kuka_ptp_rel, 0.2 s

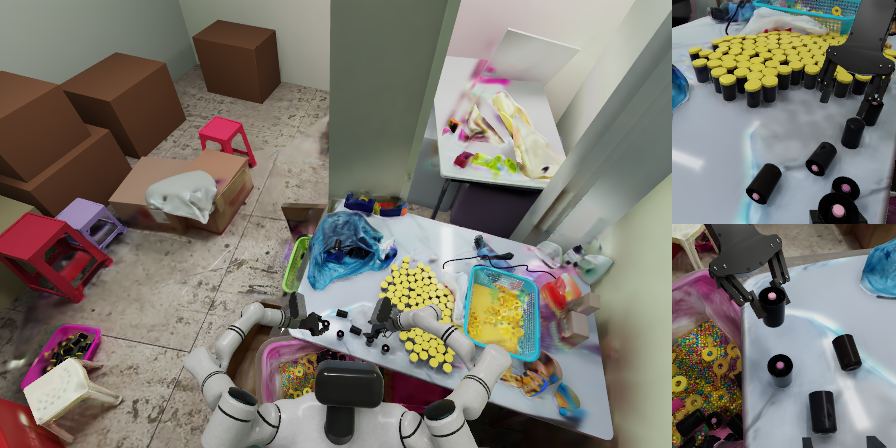R joints 40 81 -128 -81 -96 -54 141, 380 -114 91, 18 47 -86, 93 -36 0, 49. L joints -31 -95 113 63 80 56 -103, 382 62 89, 18 -74 -65, -97 -24 0, 28. Camera -114 29 1328, 63 1 -78, 5 -100 3

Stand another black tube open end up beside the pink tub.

R: PTP_REL {A1 0.58, A2 0.90, A3 -0.54, A4 0.92, A5 -0.87, A6 0.21, A7 0.92}
R: GRIP(50.2)
L: PTP_REL {A1 -0.17, A2 -0.94, A3 0.05, A4 -1.94, A5 -0.39, A6 -0.22, A7 1.92}
L: GRIP(0.2)
